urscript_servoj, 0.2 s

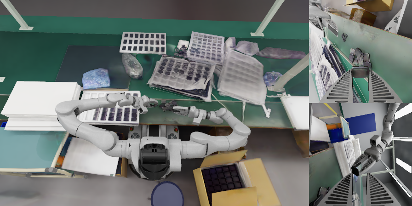R joints -39 -82 -83 -86 -62 58 -63, 375 -158 166, 19 98 -2, 17 -1 99, 34. L joints -25 71 133 -136 14 -1 -24, 435 -4 142, 29 -64 -71, -28 65 -70, 42. Camera -181 7 1311, 47 -1 -88, 1 -100 1
servoj([-0.6810, -1.4263, -1.4485, -1.5069, -1.0851, 1.0178, -1.1038]) # right
rq_move(183) # right
servoj([-0.4347, 1.2379, 2.3136, -2.3650, 0.2495, -0.0205, -0.4155]) # left
rq_move(166) # left

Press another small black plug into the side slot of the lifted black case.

servoj([-0.8500, -1.4271, -1.2354, -1.4796, -1.1155, 1.0720, -1.1071]) # right
rq_move(179) # right
servoj([-0.5366, 1.1498, 2.3131, -2.4717, 0.1940, 0.1782, -0.5965]) # left
rq_move(174) # left
